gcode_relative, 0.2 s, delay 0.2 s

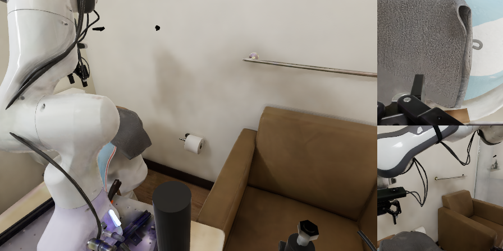R 508 450 186, -1 -1 -100, 16 99 -1, 88. Camera -261 -374 571, 81 27 -53, 32 -95 0

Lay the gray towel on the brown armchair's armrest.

G91 G1 X6.2 Y-2.4 Z-23.7
